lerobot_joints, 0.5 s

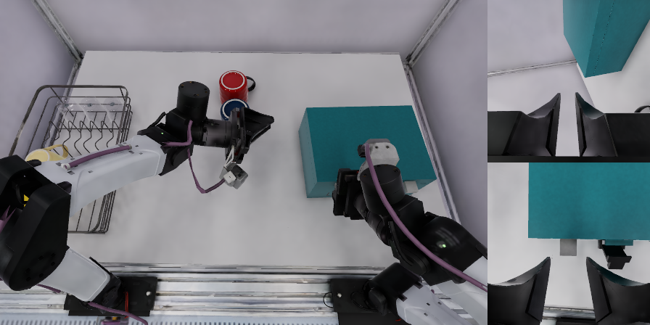R joints 31 42 34 -38 20 21, 207 -228 134, 74 6 -67, 6 -100 -2, 50. L joints -33 99 59 16 52 109, 339 -50 201, 4 -97 -25, -3 25 -97, 19. Camera -1 0 728, 43 0 -90, 1 -100 0
{"right_j1.pos": 31.3, "right_j2.pos": 41.7, "right_j3.pos": 34.2, "right_j4.pos": -38.5, "right_j5.pos": 19.8, "right_j6.pos": 20.8, "right_grip.pos": 58, "left_j1.pos": -32.9, "left_j2.pos": 98.6, "left_j3.pos": 58.6, "left_j4.pos": 15.8, "left_j5.pos": 52.1, "left_j6.pos": 108.8, "left_grip.pos": 22}

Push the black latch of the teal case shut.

{"right_j1.pos": -6.8, "right_j2.pos": 12.1, "right_j3.pos": 25.3, "right_j4.pos": -47.4, "right_j5.pos": -9.0, "right_j6.pos": -7.2, "right_grip.pos": 58, "left_j1.pos": -32.9, "left_j2.pos": 98.6, "left_j3.pos": 58.6, "left_j4.pos": 15.8, "left_j5.pos": 52.1, "left_j6.pos": 108.8, "left_grip.pos": 22}
